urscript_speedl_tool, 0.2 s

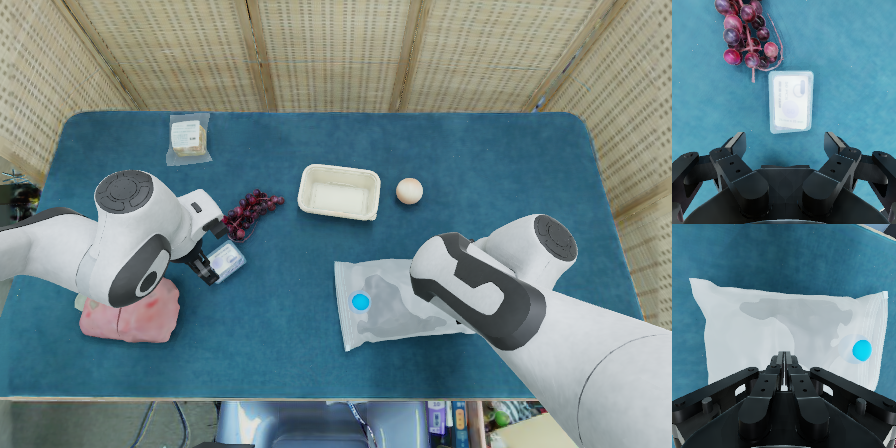R 198 778 164, -27 96 -2, -95 -27 -17, 1. L -273 772 228, -3 100 2, 66 3 -75, 85. Camera 860, 1 93 37, 100 -1 0

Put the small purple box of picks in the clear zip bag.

speedl(in_tool([0.000, 0.000, 0.000, 0.00, 0.00, 0.00]), a=5) # right
rq_move(255) # right
speedl(in_tool([0.003, 0.008, 0.075, -0.03, -0.01, 0.00]), a=5) # left
rq_move(15) # left
